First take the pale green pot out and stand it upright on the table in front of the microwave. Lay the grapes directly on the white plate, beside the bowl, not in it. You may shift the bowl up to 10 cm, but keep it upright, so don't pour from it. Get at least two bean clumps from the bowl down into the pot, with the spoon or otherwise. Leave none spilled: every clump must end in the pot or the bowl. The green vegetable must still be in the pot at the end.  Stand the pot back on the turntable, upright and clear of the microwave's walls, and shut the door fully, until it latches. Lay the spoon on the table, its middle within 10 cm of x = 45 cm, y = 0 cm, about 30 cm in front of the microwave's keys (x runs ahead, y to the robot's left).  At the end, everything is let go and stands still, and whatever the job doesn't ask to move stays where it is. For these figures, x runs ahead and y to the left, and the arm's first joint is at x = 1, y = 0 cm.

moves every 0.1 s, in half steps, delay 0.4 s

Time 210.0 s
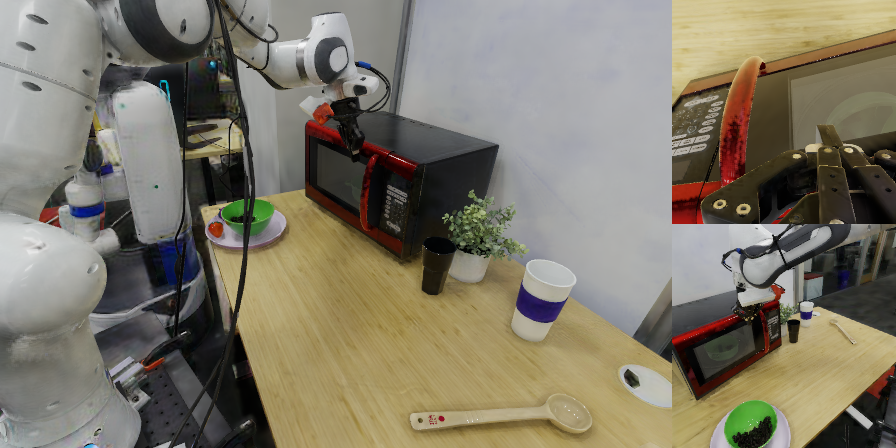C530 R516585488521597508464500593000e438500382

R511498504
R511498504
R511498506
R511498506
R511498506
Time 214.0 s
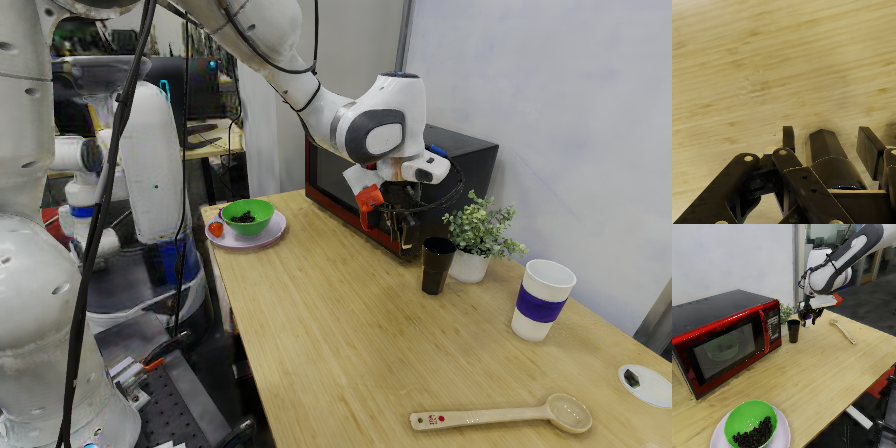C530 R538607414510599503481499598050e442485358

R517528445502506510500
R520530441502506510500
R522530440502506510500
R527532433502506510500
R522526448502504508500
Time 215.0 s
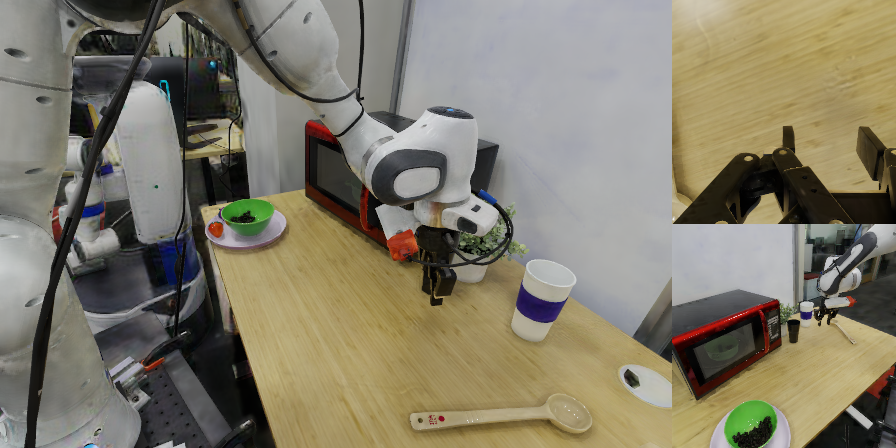C530 R550617386506600502493499600050e450489355

R532530446501504506500
R536532439503504505500
R529526453504504507500
R532530448504504507500
R534532448504504507500
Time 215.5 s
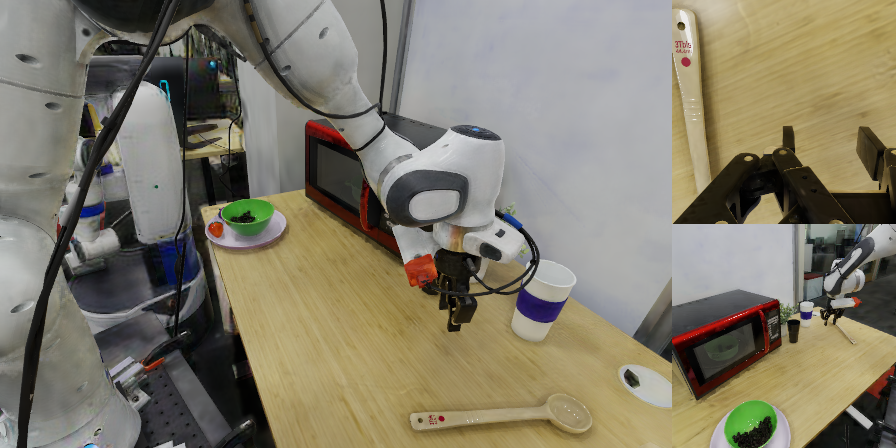C530 R556621374506600500497500600050e455491354

R536534446504504507500
R531530455504504507500
R526534466504502507500
R519536482504502507500
R512538491504502507500
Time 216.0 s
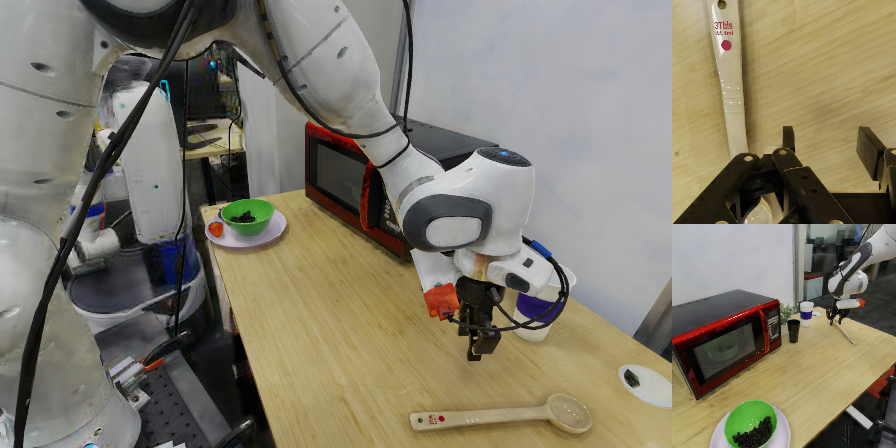C530 R562625361505600500501500600050e460495353

R510536498504502507500
R510530500506500507500
R508526500506500507500
R509522502506500507500
R507522503508500507500
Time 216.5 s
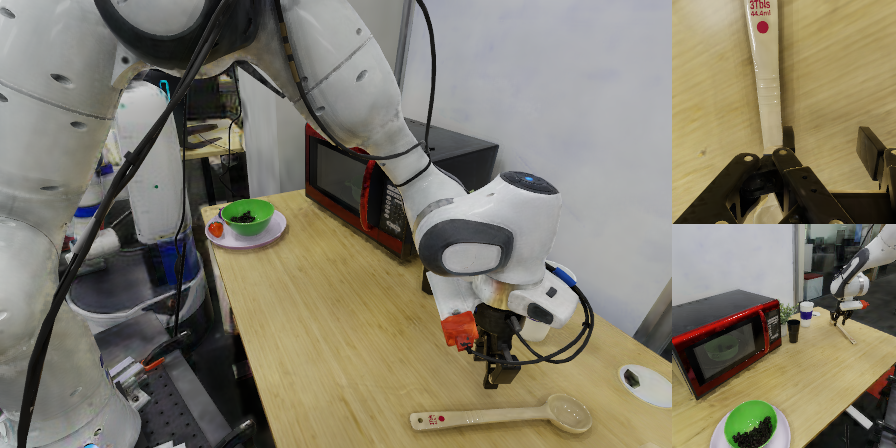C530 R567631353505600498504502600050e465499352

R505522505508500507500
R504520507508500507500
R502516512508500507500
R499512516508500507500
R498508519507498505500
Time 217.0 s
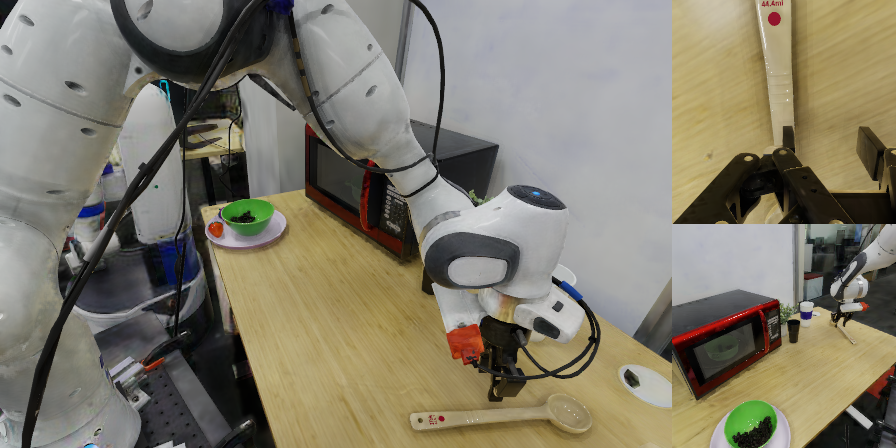C530 R568634350504600497505502600050e468502352

R498508519507498505500
R496506519508498507500
R497506517505500505500
R496504509505500505500
R495502505
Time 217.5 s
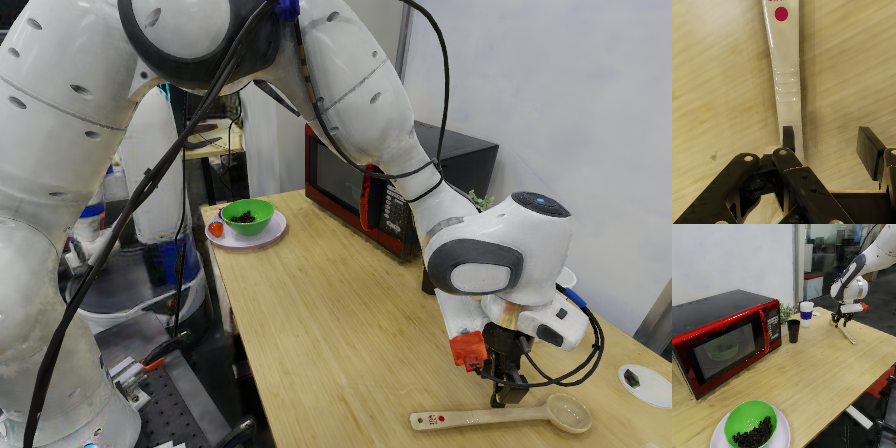C530 R569636349504600497506502600050e469503352

R496500501
hold
hold
hold
hold
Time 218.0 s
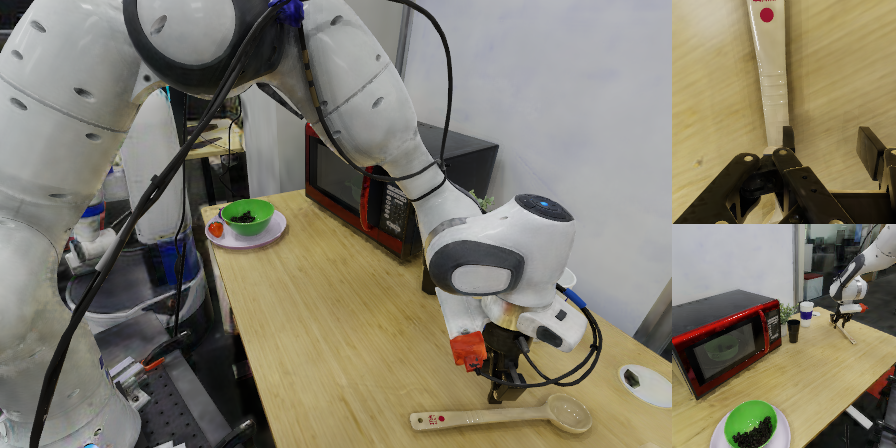C530 R569637351502600501505499600050e470504352

hold
R499500486498496500500
R501502475498492500500
R503502467498492502500
R503502465498492502500
R504502469498492500500
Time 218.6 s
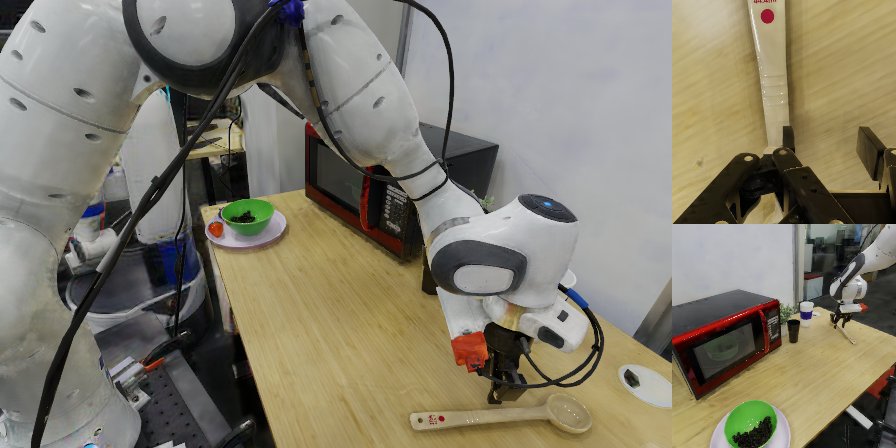C530 R569637351501600501505499600050e470504351

R505502474498492500500
R504502479498492500500
R504502479498494500500
R504502481498494500500
R505502485
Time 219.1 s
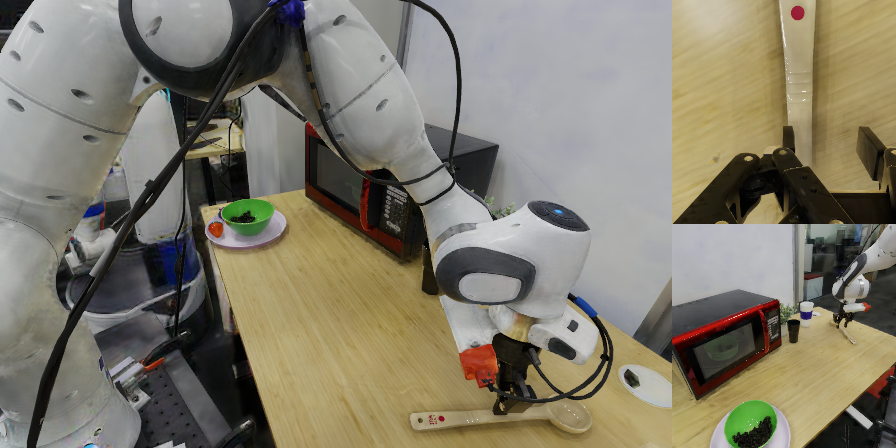C530 R569637346501600501501499600050e471504350

R504502491
R503500495
hold
hold
R501500496
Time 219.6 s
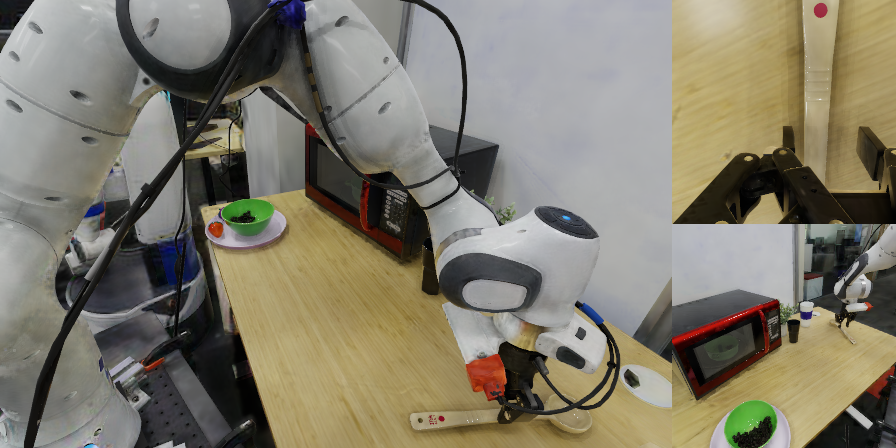C530 R570637343500600501498499600050e471504348

R501502494
R501500494
R499500496
hold
hold
hold
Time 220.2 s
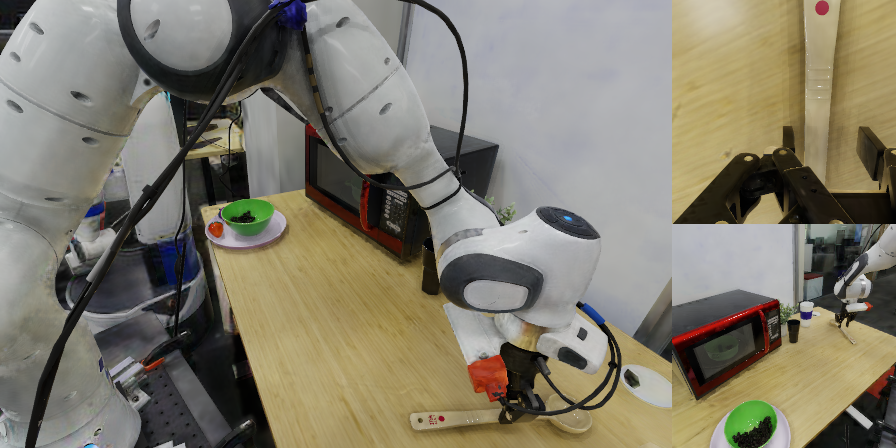C530 R570637342500600501497499600050e472504348

hold
hold
R500512500
R500520500
R500528500
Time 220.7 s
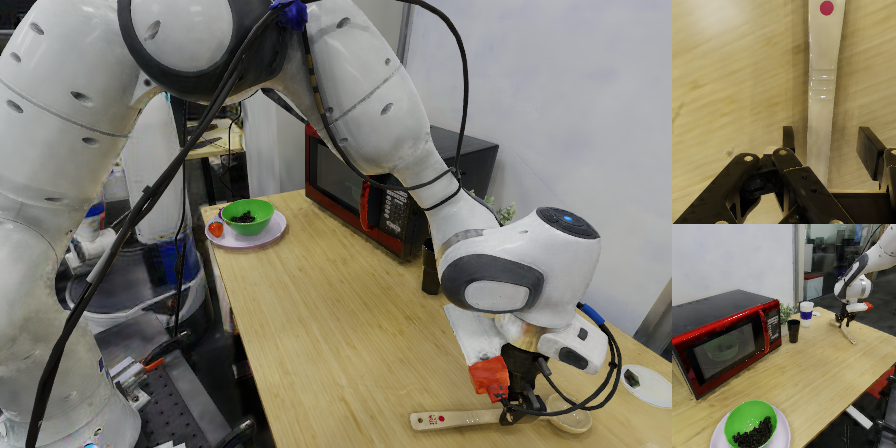C530 R570637342500600500496500600050e472504348

R502530500
R506526499
R508524500
R510522500
R511522502
R513520501
R513516501501500496492
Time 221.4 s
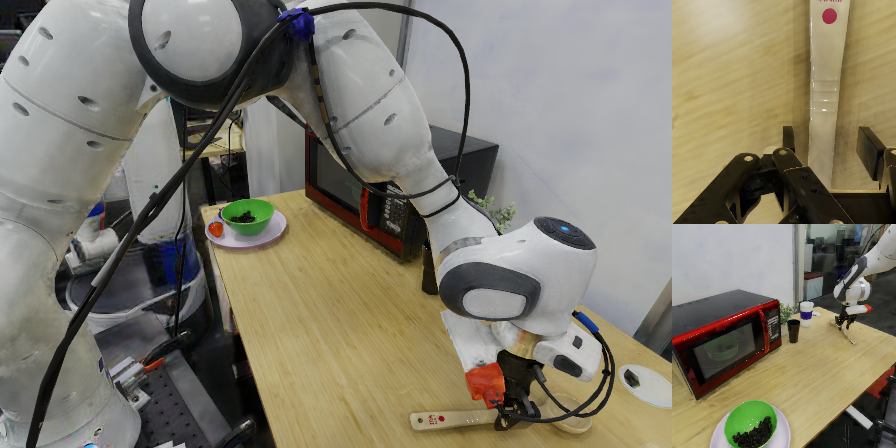C530 R568641342498600500496500600050e473506348

R513510501501500496492
R511506502501500496494
R510504500
R508504500
R508504500
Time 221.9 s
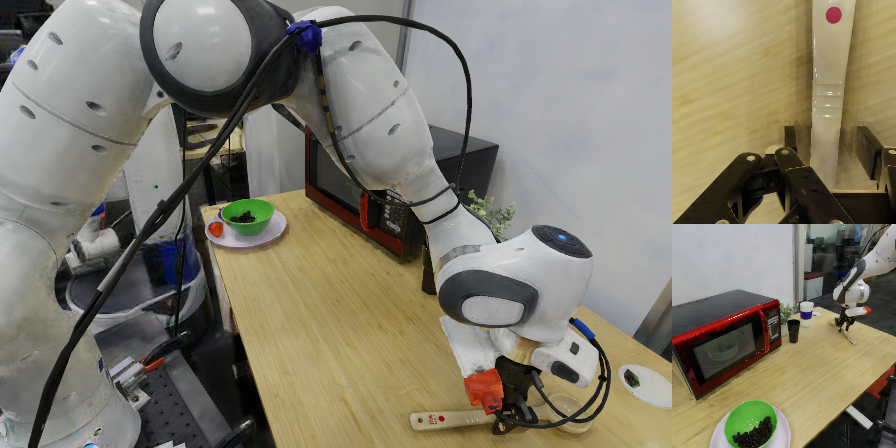C530 R568644342498600499496500600045e474508348

R506504501
R505504503
R503502504
hold
R500500502502500500488
R500498500502500500488
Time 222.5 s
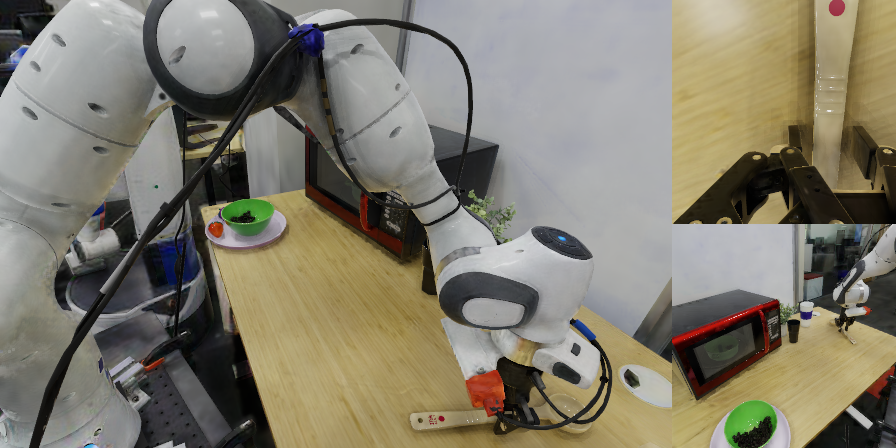C530 R570644342499600499496501600042e475508348

R500498500500500500491
hold
hold
hold
hold
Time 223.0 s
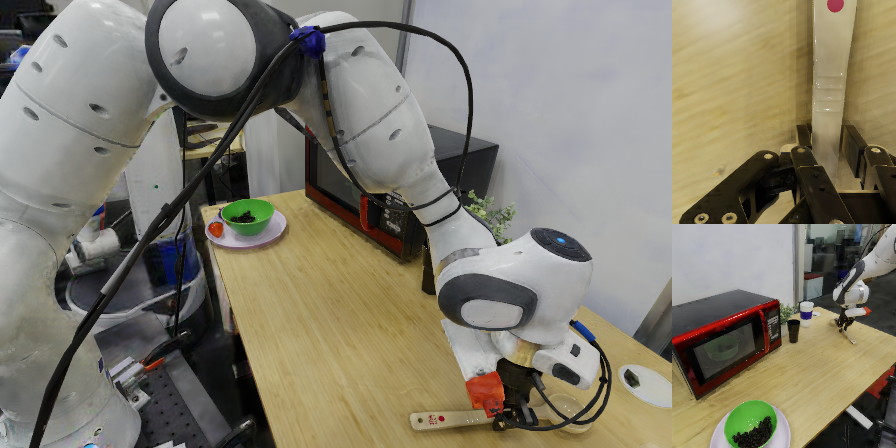C530 R570645342500600500496500600030e475508349

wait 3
R498500500500500500470
R498500500500500500470
R498500500500500500473
R498500500500500500481
R498500500500500500481
R498500500500500500481
hold
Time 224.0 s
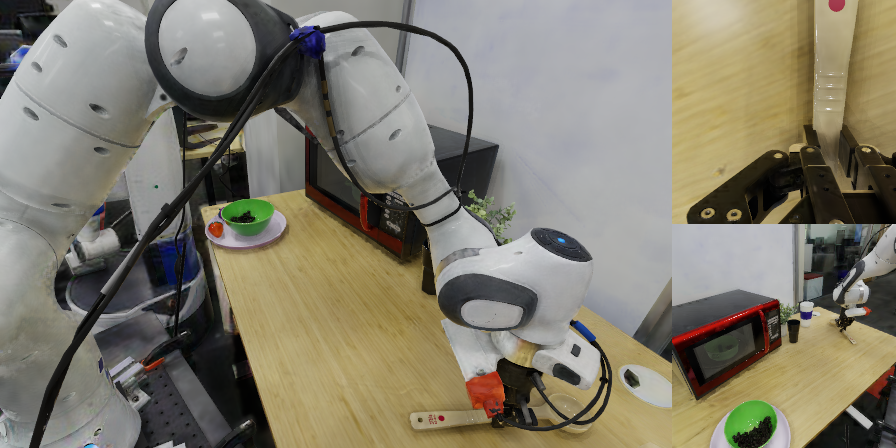C530 R570645342500600500496500600020e475508349

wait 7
R481480514
R465460528
R442454547
R428454558
R417458560
R431470541496506499490
R430474537494506499490
R428478536494506499490
R423478541494504499490
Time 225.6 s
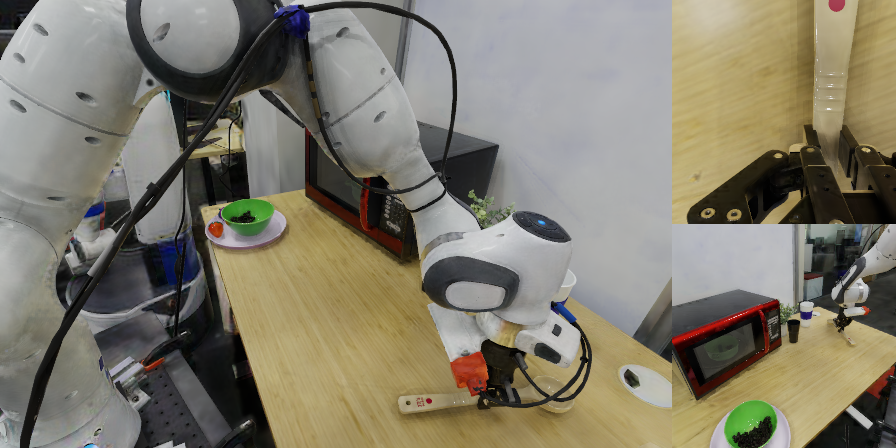C530 R564641350500600501494499600020e470504350

R439478529494504499490
R438478534496504499490
R434476536496504499490
R427476542496506499490
R441478533496504499490
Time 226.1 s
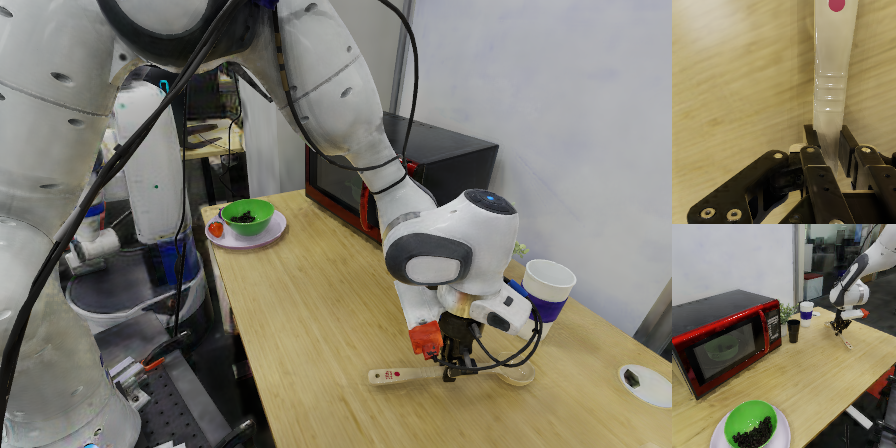C530 R552639360500600501495499600020e463497354

R440480535
R438482537
R431484543498506498490
R446486534
R440488535
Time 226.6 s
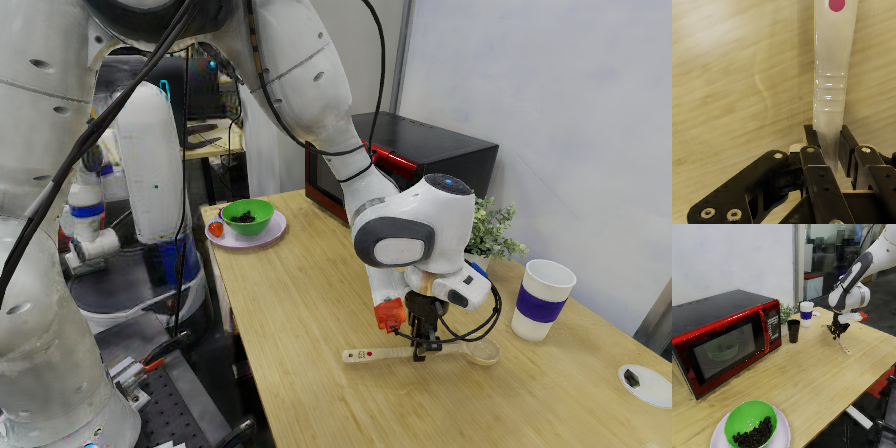C530 R542637369499600500495499600020e456493355

R438490536
R429492542500504498490
R441490533
R438492536
R434492538
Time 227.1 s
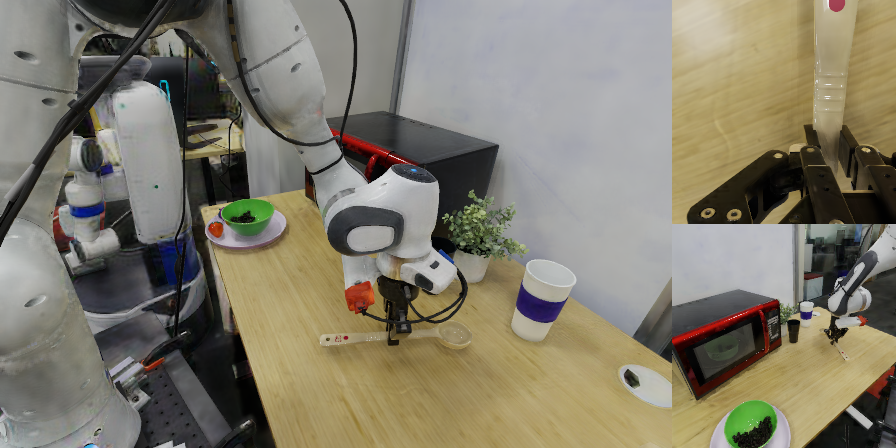C530 R530637379499600501496499600020e450489357

R426494546
R440494537
R439494539
R437496540499502496490
R433498543
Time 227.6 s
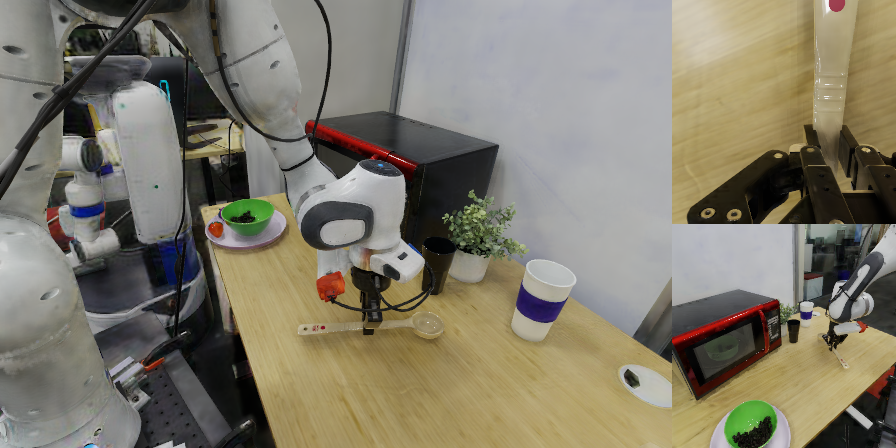C530 R519638385499600501496499600020e446487358

R442496537
R448500533
R459500527
R466502522
R471502518
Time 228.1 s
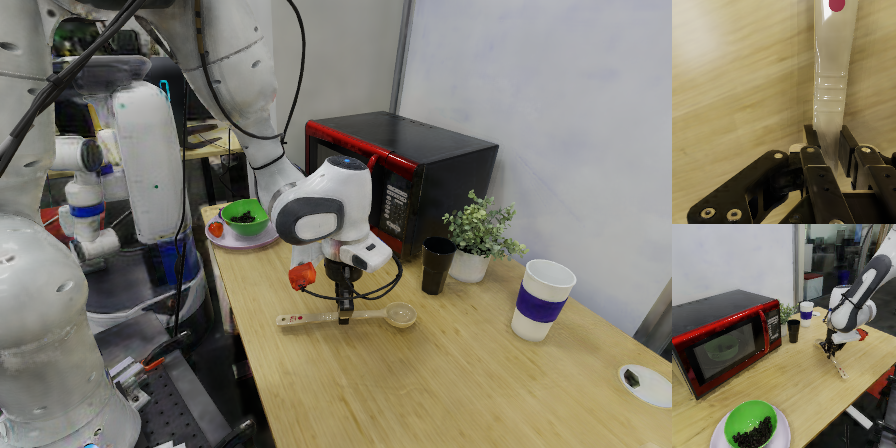C530 R505639395499600501495499600020e441486359

R475502518
R482500514
R490504510
R497508507
R501512504
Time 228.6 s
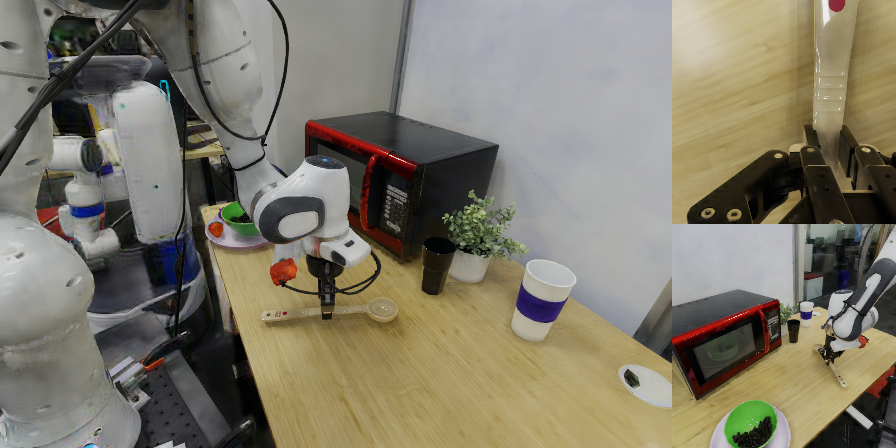C530 R497641399500600501495499600020e438485361

R503518504
R505518503
R505516503
R507510503
R507506505
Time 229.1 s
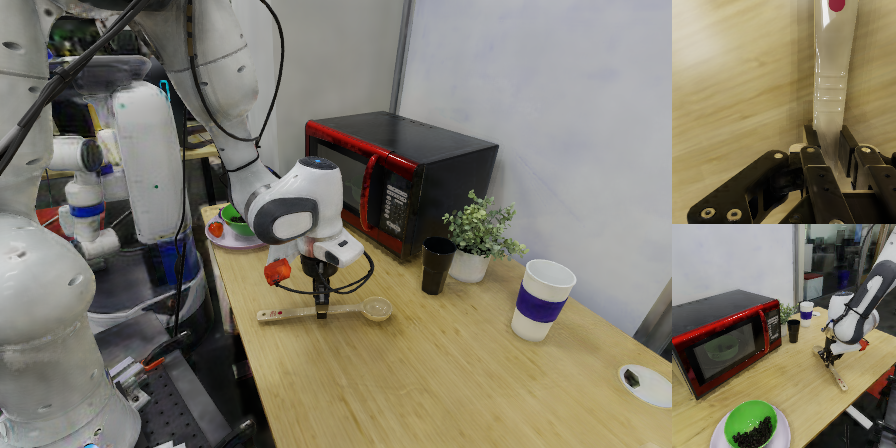C530 R495642401500600501494499600020e438486362

R509504504500506500490
R509502504500506500490
R509502504
R507502505
R505502505
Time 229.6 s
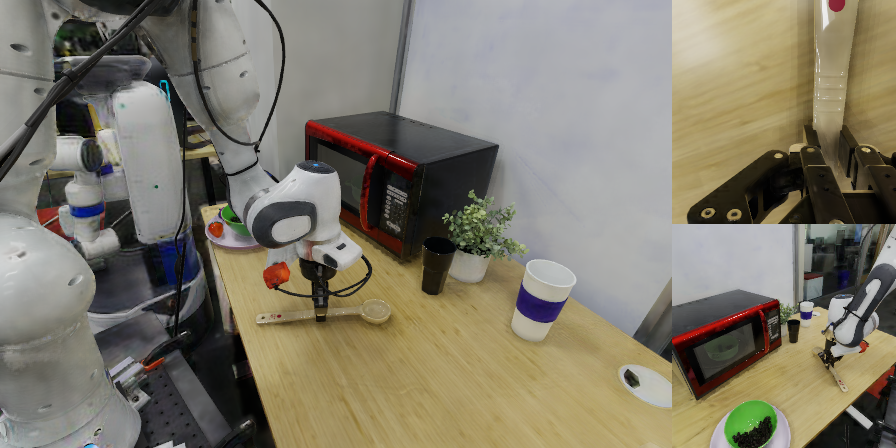C530 R495644400500600500494500600020e439486363

R503502504
hold
hold
hold
hold
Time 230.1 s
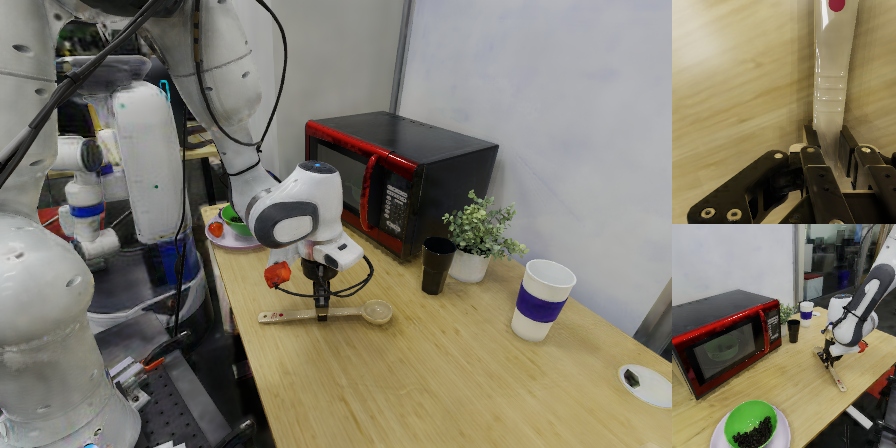C530 R496644401500600501497499600020e439487363

R500500498498500500527
R500500498498500500527
R500500498498500500527
R500500498498498500518
R498500498498498500509
hold
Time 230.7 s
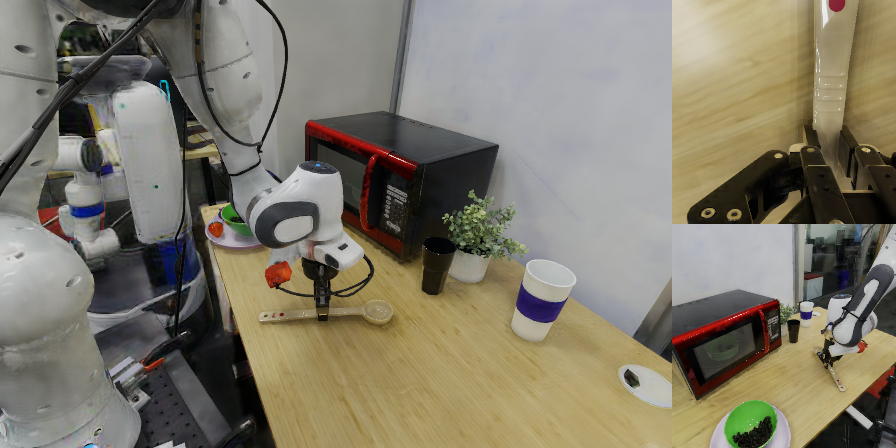C530 R496644401501600500497500600024e439487363

hold
hold
hold
hold
hold
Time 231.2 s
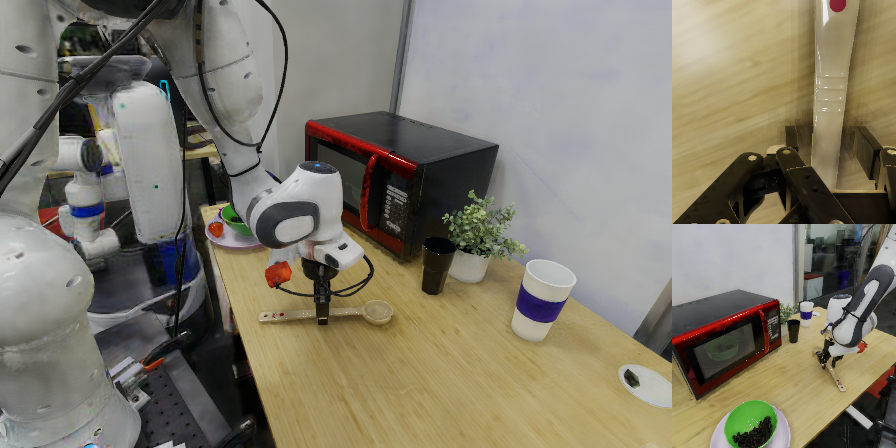C530 R496645401501600500496500600047e439487364

hold
R500458500500500500540
R500418500500500500540
R498380500502500500539
R492354502504502501530
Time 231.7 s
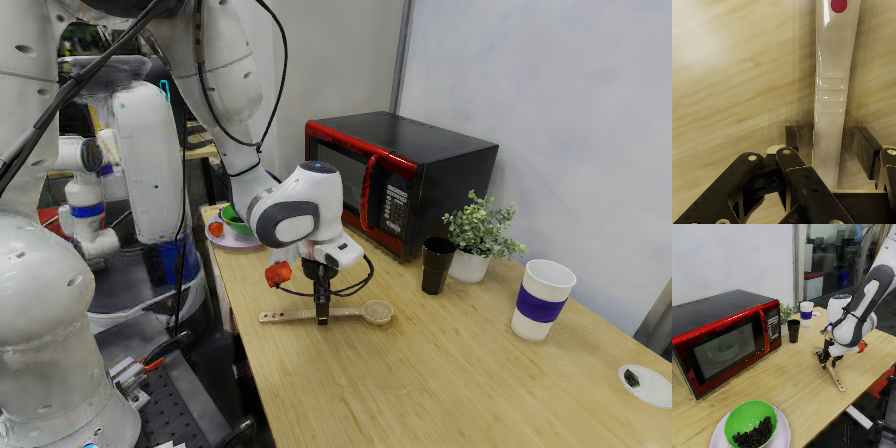C530 R496645401500600500496501600047e439487363

R488344501506502501521
R483342497507502503512
R481388496506500501500
R481432496
R483472495
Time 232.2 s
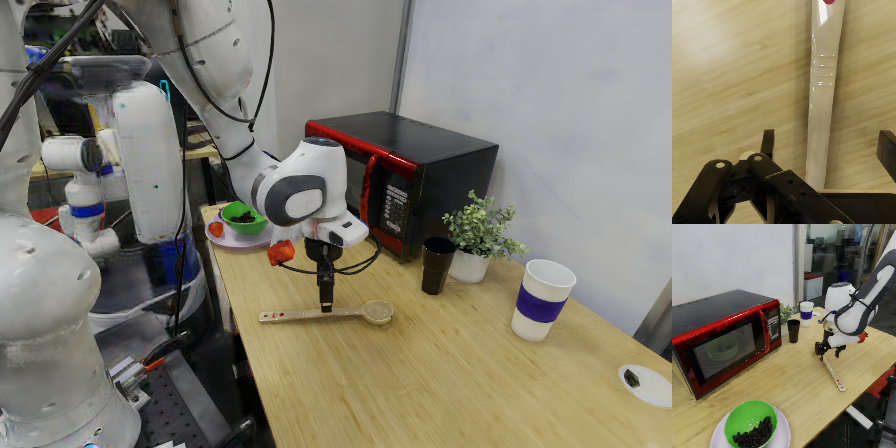C530 R498631401501600497496503600081e434482355

R485496495
R487502495
R491500498
R494496501
R499494504
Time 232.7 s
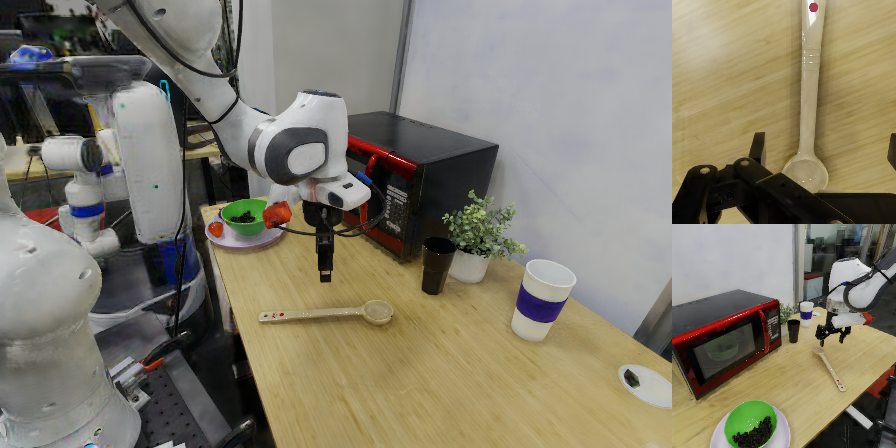C530 R497614402501600499496501600088e426476340

R501494506
R501496506
R501498504
hold
hold
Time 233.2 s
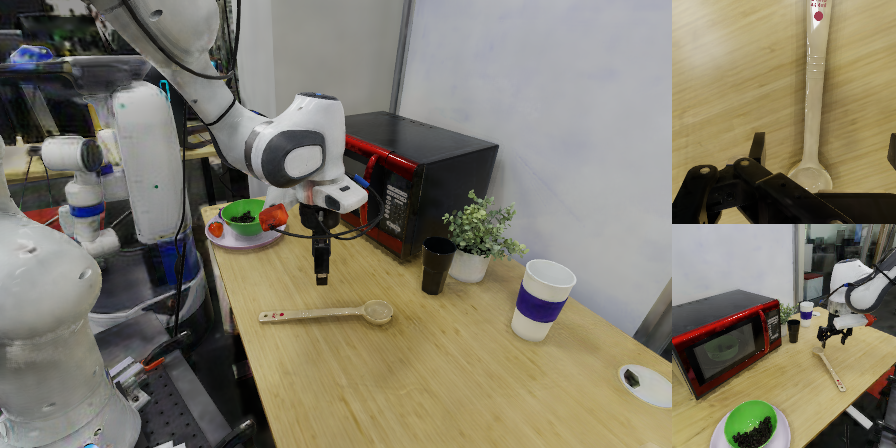C530 R495615400500600499496501600088e426476339

hold
hold
hold
hold
hold
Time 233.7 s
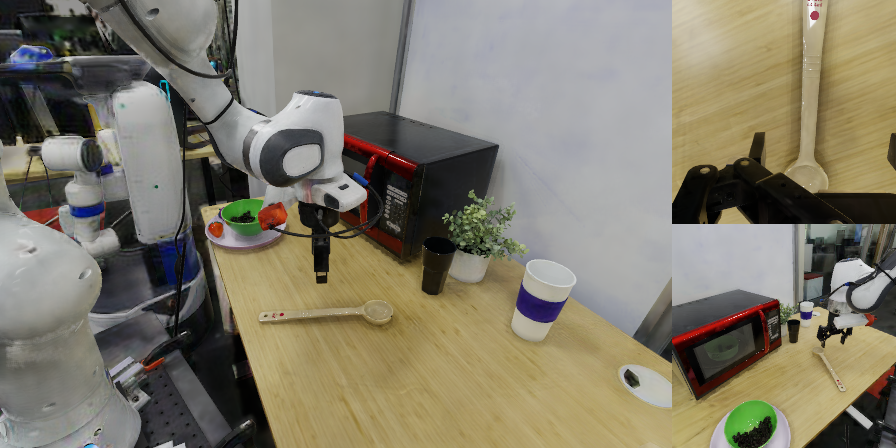C530 R495614401500600500496500600088e425476339

hold
hold
hold
hold
hold
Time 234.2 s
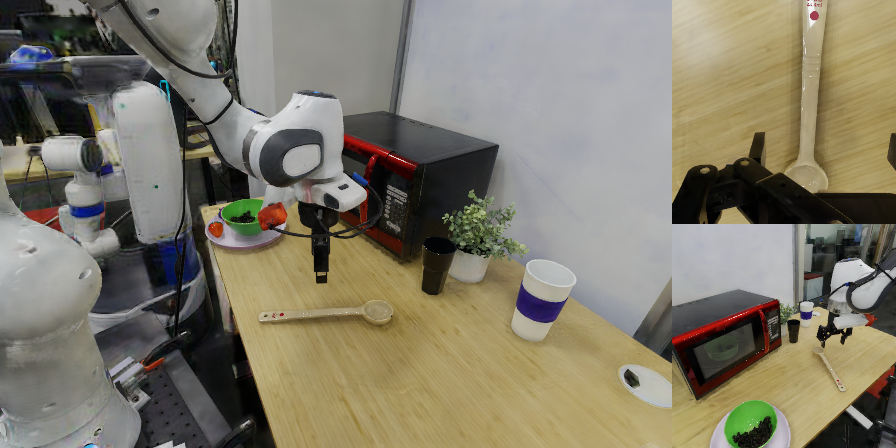C530 R495614401501600500496500600088e425476339

hold
hold
hold
hold
hold
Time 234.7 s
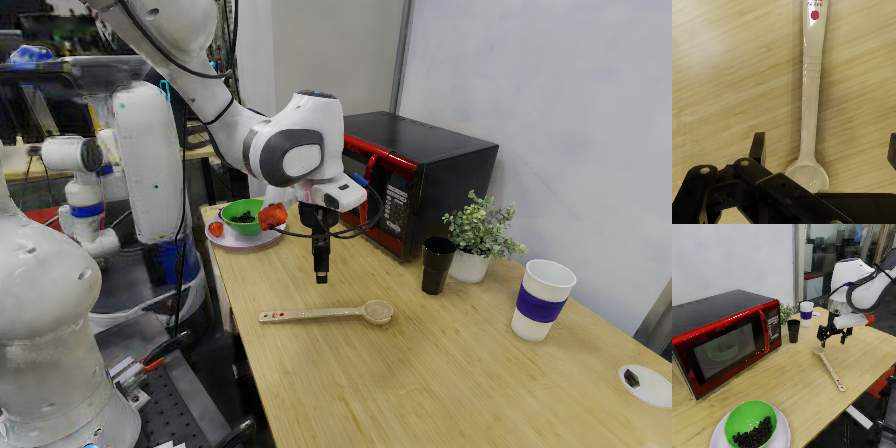C530 R495614401501600500496500600088e425476339

done
